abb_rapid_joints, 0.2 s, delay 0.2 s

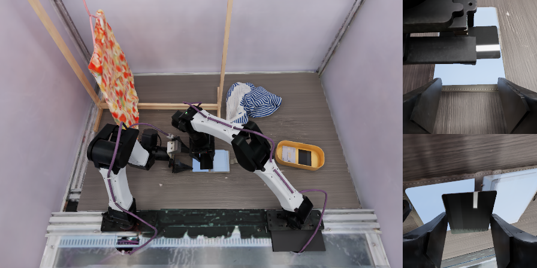R joints 51 142 121 -80 9 52, 255 17 26, -1 -24 -97, 0 -97 24, 53. L joints -14 111 27 45 72 38, 249 82 25, 0 -98 -20, -100 0 0, 71. Camera -169 20 968, 50 1 -87, -1 -100 -2
T_ROB_R: MoveAbsJ [51.0,142.2,121.4,-80.3,8.8,52.1], vmax, fine, tool0;
T_ROB_R: g_MoveTo 52.7;
T_ROB_L: MoveAbsJ [-14.1,110.9,26.7,45.3,72.1,38.0], vmax, fine, tool0;
T_ROB_L: g_MoveTo 70.7;

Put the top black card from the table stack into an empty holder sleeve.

T_ROB_R: MoveAbsJ [50.7,142.4,122.0,-80.6,8.9,52.1], vmax, fine, tool0;
T_ROB_R: g_MoveTo 41.5;
T_ROB_L: g_MoveTo 70.4;
